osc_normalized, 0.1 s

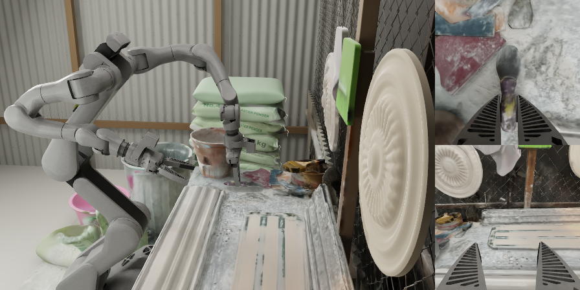R 343 -258 217, 94 -1 -35, -1 -100 -1, 118. L 502 89 37, 10 9 -99, -1 -100 -10, 32. Camera 608 -1699 865, -10 93 -34, 99 11 0

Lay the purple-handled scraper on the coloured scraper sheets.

[0.000, 0.000, 0.000, 0.000, 0.000, 0.000, -0.97, 0.000, 0.001, -0.013, 0.000, 0.000, 0.000, 0.56]
